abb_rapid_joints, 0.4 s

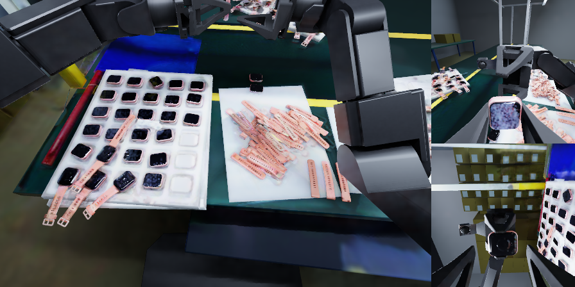R joints -44 11 14 -85 -111 -36 67, 645 -33 283, 14 99 -1, 0 -1 -100, 61. L joints 68 -34 -71 77 72 -38 -2, 635 11 284, 20 -98 -1, -98 -20 -1, 36. Torso joints 140. Base. Camera 219 26 464, 51 0 -86, 0 -100 0
T_ROB_R: MoveAbsJ [-44.5,11.3,13.6,-84.7,-111.0,-35.7,67.3], vmax, fine, tool0;
T_ROB_R: g_MoveTo 61.3;
T_ROB_L: MoveAbsJ [68.2,-33.8,-71.4,77.2,72.0,-38.5,-2.4], vmax, fine, tool0;
T_ROB_L: g_MoveTo 35.7;
Set_torso [140.0];
Set_base [0.0,0.0,0.0];

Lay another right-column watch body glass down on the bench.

T_ROB_R: MoveAbsJ [-44.5,11.3,13.4,-84.7,-111.2,-35.7,67.3], vmax, fine, tool0;
T_ROB_R: g_MoveTo 62.4;
T_ROB_L: MoveAbsJ [67.8,-33.7,-70.2,77.2,72.0,-38.5,-2.6], vmax, fine, tool0;
T_ROB_L: g_MoveTo 25.0;
